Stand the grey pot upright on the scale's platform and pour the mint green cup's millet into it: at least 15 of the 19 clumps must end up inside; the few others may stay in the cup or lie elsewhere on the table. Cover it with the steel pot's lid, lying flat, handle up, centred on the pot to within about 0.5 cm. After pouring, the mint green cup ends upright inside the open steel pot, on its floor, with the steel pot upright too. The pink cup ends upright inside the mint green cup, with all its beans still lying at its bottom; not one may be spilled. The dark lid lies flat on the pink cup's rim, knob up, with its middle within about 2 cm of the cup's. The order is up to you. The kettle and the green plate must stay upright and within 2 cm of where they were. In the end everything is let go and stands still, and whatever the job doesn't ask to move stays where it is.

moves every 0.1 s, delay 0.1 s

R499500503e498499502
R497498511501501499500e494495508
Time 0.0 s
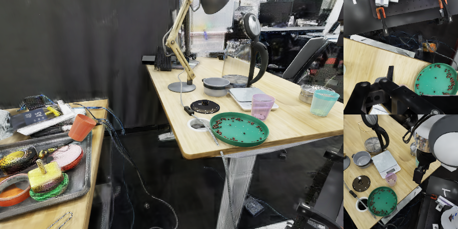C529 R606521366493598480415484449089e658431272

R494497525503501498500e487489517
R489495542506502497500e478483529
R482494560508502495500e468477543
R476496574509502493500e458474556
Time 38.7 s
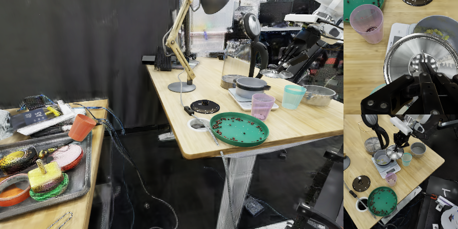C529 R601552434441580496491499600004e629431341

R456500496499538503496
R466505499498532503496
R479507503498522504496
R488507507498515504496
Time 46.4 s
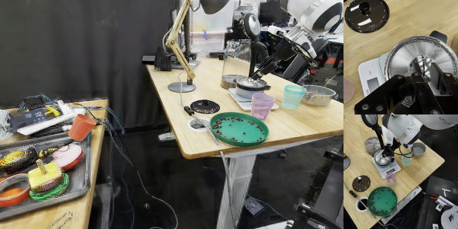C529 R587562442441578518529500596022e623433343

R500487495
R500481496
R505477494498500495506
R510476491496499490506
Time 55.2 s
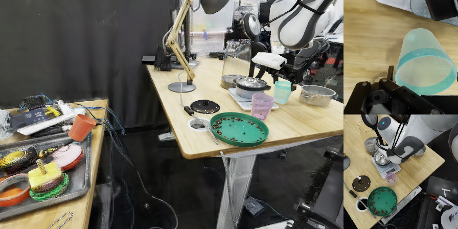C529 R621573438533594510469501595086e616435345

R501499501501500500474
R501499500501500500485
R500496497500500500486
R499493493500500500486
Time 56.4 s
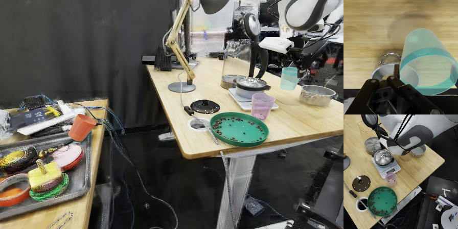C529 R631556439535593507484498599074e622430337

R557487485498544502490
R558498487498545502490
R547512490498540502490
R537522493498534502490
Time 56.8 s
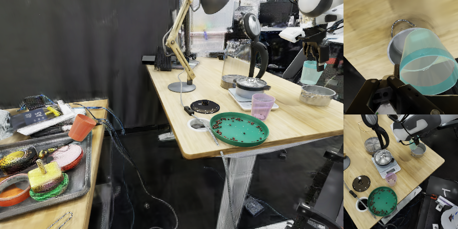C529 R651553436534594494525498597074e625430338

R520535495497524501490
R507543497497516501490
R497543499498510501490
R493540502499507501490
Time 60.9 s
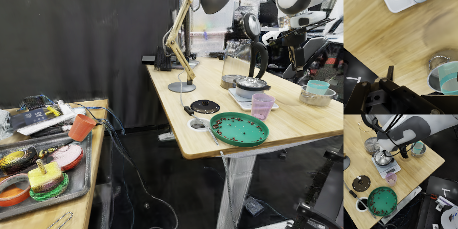C529 R614554420531594487535502594089e620428332

R424497458502490498500
R424500458502491498500
R432505461502492499500
R440510465501493499500
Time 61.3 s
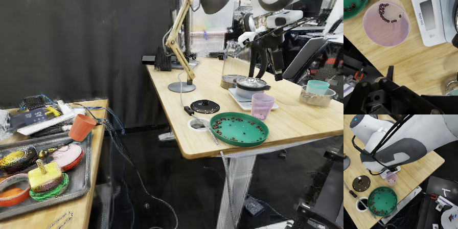C529 R589554409533594491526501597089e616427327

R461517473501495500500
R478523480500497500500
R494526488
R501527494
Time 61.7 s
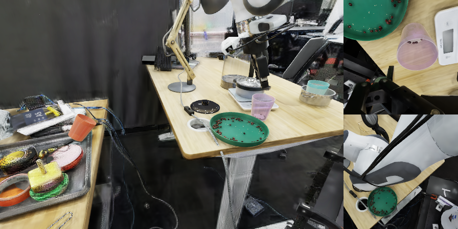C529 R579559402535593491521501598089e612427327

R502521498
R501514499
R500509500502500502500
R500506501502500503500
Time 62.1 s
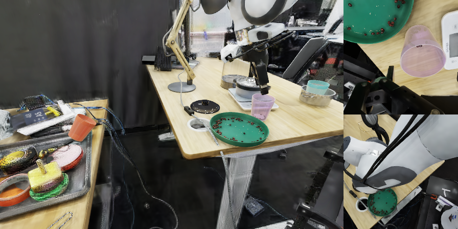C529 R579561401536593491521501598089e611428328

R500506501502500503500
R500506501502500503500
R501505500
R501503499
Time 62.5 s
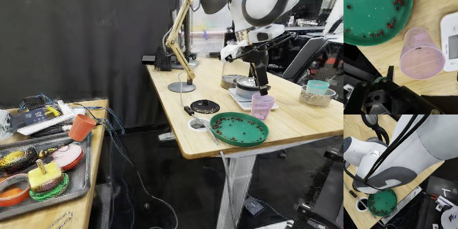C529 R579563401534594492521500598089e611428328

hold
hold
R499498499
R499497499
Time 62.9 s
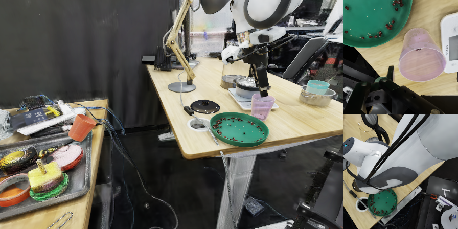C529 R579563402533594493521500598089e611428328

R499497499
R499498499
hold
hold
hold
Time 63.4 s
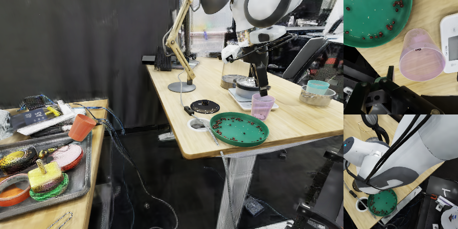C529 R579563401533594493521500598089e612428328

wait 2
R502504501
R503508502
R506517502
R507525503
R507528503
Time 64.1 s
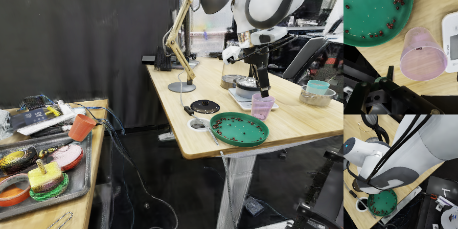C529 R581565401533594492522500598089e611428328

R506526504
R504519504
R502512505
R500507506
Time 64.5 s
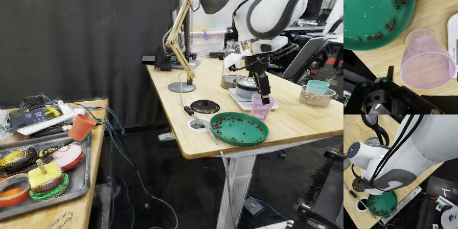C529 R582570400533594492522501598089e610429330

R500505506
R500505506501499500471
R501504505501499499471
R501504505500499499474
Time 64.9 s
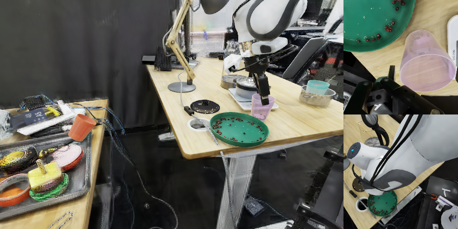C529 R582571401533594492522500598076e609430330

R501502504500499499485
R501498501500499499485
R502495499500499499485
R503486499
R504478500
R517466505500500499490
R530456510500502499490
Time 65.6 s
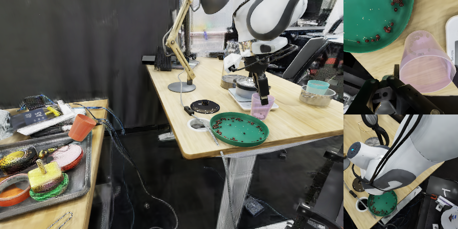C529 R582569401532594493522500597075e611429329

R552450520499503498490
R569449527499504498490
R580454531499505498490
R585459533499506498490
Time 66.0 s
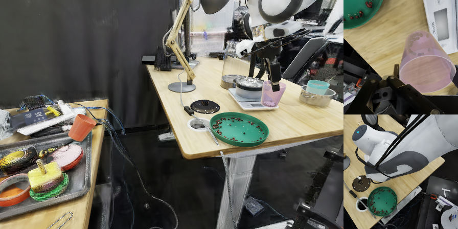C529 R598558410531595492529499596075e618426327

R585464532498506498490
R584467533498506498490
R582470533498505498490
R582472534498505497490
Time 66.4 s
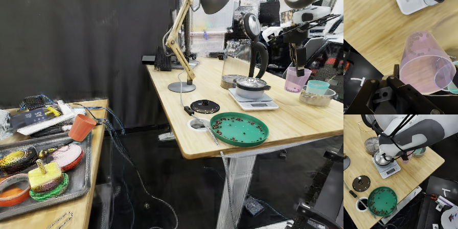C529 R623549421529595490537499593075e625425327

R580477534497505497490
R578481535496506497490
R565490531496505497490
R552498527496504498490
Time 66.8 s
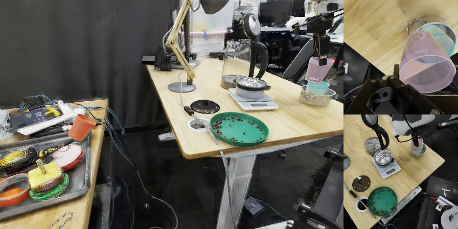C529 R648544431530595489544497590075e628427331

R530506518496502499490
R514510511496501500490
R502507507496500500490
R498503505
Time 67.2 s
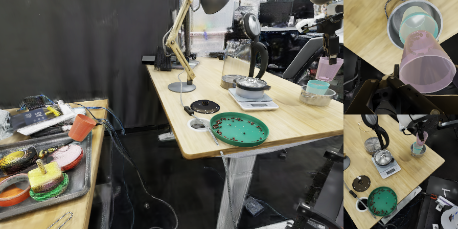C529 R657547434531594486546498589075e627429337

R497499504
R496496503
R496496502
R496496501
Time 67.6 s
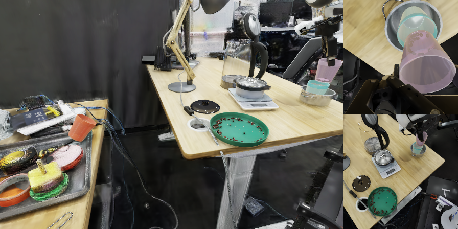C529 R657547435531594485546498589075e626430339

R497496500
R498497498
R499498498
R499500498
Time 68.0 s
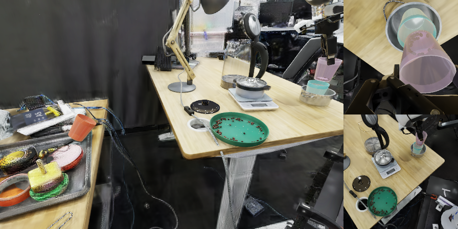C529 R656546435530594484546500589075e626430339

hold
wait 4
R498504501
R497509502
R497519502
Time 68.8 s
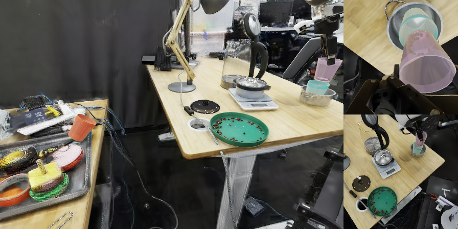C529 R656547435530594484546501589075e626431340

R498528503
R500536504
R501541505
R501538505503500500490
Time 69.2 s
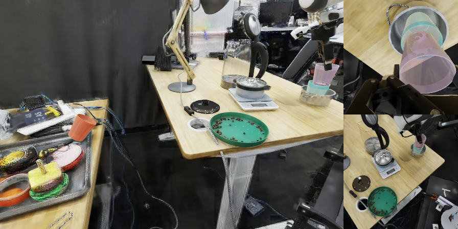C529 R655556435531593482546502589075e624433344

R501533503503500500490
R501525503503500501490
R501519502504500501490
R502513502504500501490
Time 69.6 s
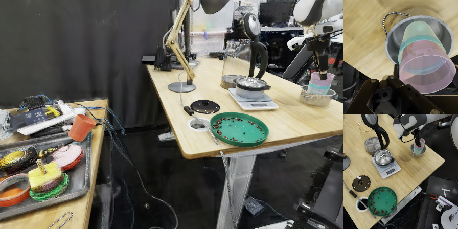C529 R655562435532593481545503589075e622436347

R502508502504500501490
R502505501504501501490
R501504501504501501490
R501504501503501501490
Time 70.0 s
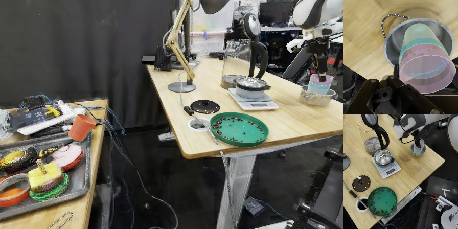C529 R655564436532593482545502589075e622436348

R501503500503501501490
hold
hold
R499498499
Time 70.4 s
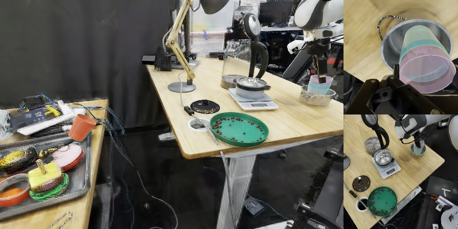C529 R656565436531594484545500589075e622436348

R498498499
R499498499
R500498499
hold
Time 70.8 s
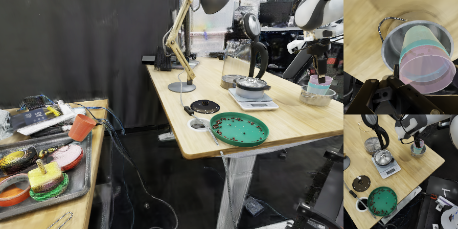C529 R655565436530594485546500589075e622436348

hold
hold
hold
hold
R501500500499500500514
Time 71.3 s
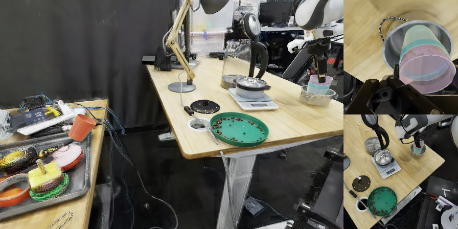C529 R655564436530594485546500589075e623436348

R501500500499500500514
R501500500499499500514
R501500500499499500507
R499496498
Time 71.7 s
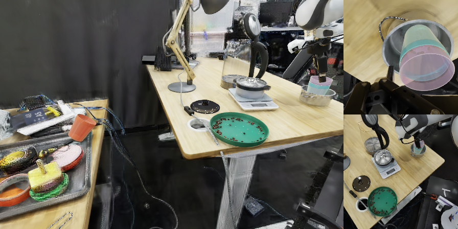C529 R655564436530594485546500589089e623435347

R498493496
R498486496
R498479495
R492474494
R486471494
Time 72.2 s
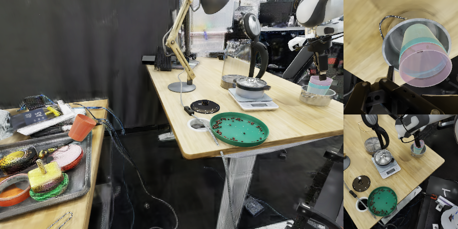C529 R655561436530594485546499589089e623434345

R468474493499497499500
R452477492499497499500
R433484491499496498495
R421490489498496498495
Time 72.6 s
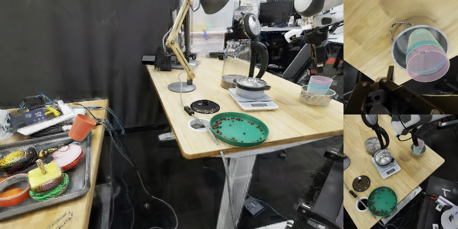C529 R643554436529595487543500590088e622432341

R416495488498496498492
R415499488499496498500
R417501490499496498494
R417502492499496498500
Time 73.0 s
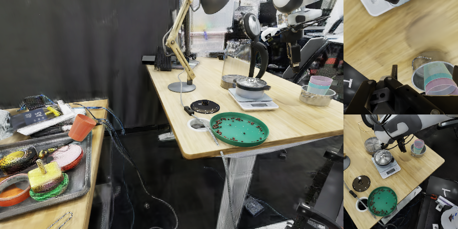C529 R617553432530595488537500593080e617431338

R417503494499497498494
R416507496498497498500
R414511497498498498494
R412514497497498499500
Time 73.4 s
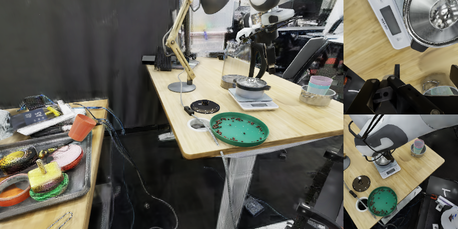C529 R592553429532595491531498595073e610433337

R411516498497498499495
R411517498497498499500
R411520498498498498495
R410522498498498498500
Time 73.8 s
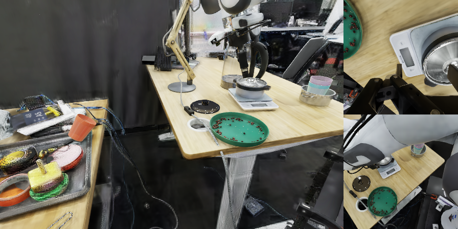C529 R566556427532595493526498597068e600438340

R411526497498497498495
R413529497497497499500
R426534497497498499500
R438538498497499499500
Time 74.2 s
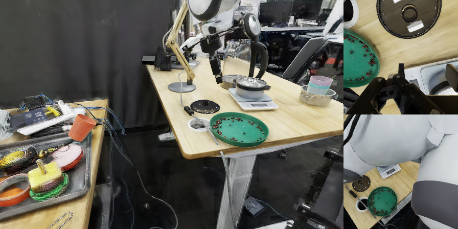C529 R540562425532594495520498598063e589448344

R460541499
R477542499498501499500
R490536498498502499500
R495530498
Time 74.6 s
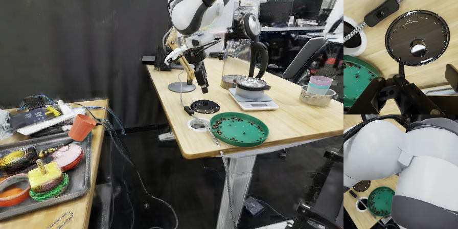C529 R535571425534594494519499598063e583455347

R494521499
R492514500e489511499
R492510500e490509498
R492508501
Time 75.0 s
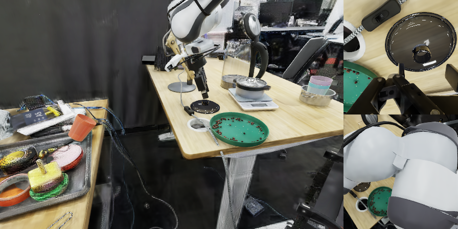C529 R535574424534594493521500598063e582457347

R492508501
R492509501
R493508501
R495506501
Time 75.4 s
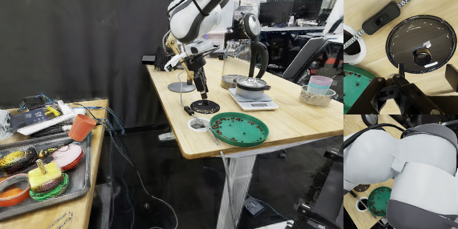C529 R534575424533594493522500598063e581458347

R498504501
hold
hold
R501498501
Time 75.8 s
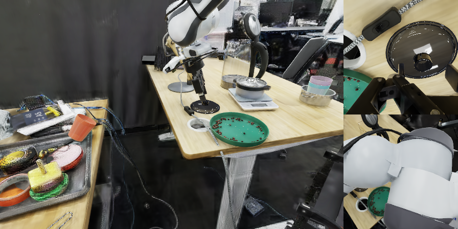C529 R533577425534594493521500598063e580460347

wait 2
R501499498
R501499498
R501499498
R501499498
R501499498
R501499498
R501499498
R501499498
R501499498
R501499498
R501499498
R502502499499500500491
R502505500499500500491
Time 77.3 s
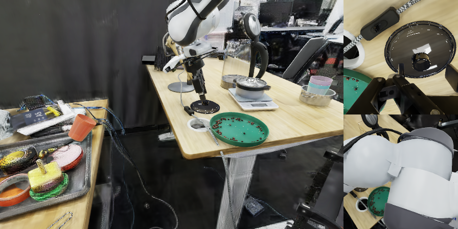C529 R533577425533594493521500598061e580460347

R504511500499500500486
R506517501499500500494
R505519501500500500493
R503519502
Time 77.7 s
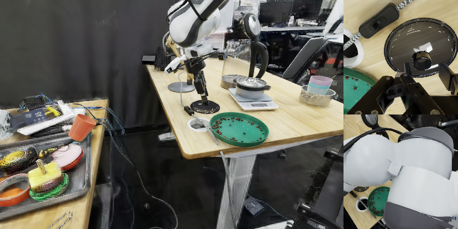C529 R535579425534594492522501598047e580460347

R500515502
R498511503
R497508503
R496506503
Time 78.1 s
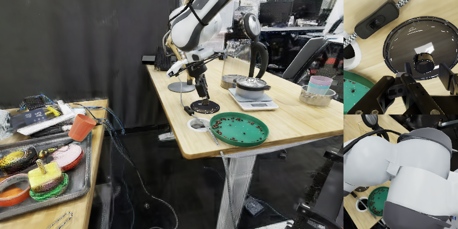C529 R536581424534594492522501598045e580461348

R496506503501499501470
R496506503501499501470
R497506503501499501473
R499504503501499500484
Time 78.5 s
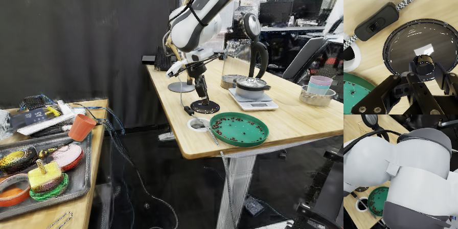C529 R536581424534594492521501598028e580461348

R500501500501500500487
R500498498501500500487
R501490498501500500487
R501483498e500490490
R506467498e505481486
R512452498
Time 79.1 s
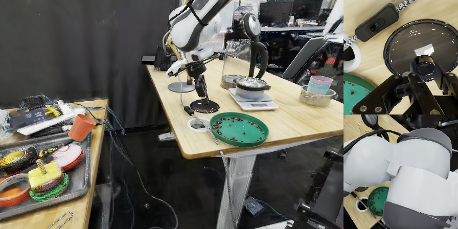C529 R535580425533594493521500598028e581459347

R531439498500501499490
R549432496499503499490
R570436496498504498490
R583442495498505498490
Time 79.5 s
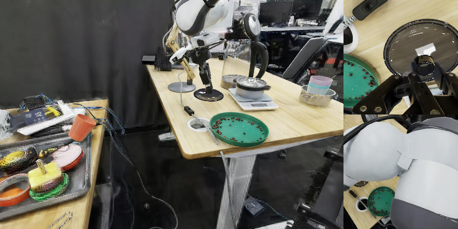C529 R543565428531595494523499597028e586451344

R591454494498505498490
R595462494498505497490
R596469494499504497490
R595474496500504498490
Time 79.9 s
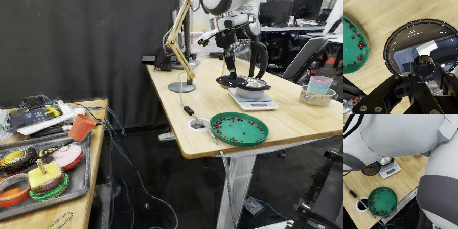C529 R569554430531594489530501596028e597440340

R594478498500504498490
R593481499501504499490
R592484500501504499490
R592485501501503499490
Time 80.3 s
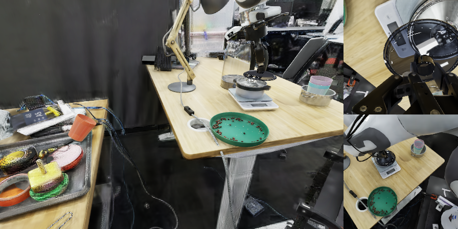C529 R596550432531594487535501594028e608434338

R591487502501503499490
R591487502501503499490
R590489503501504498490
R590491503501504498490
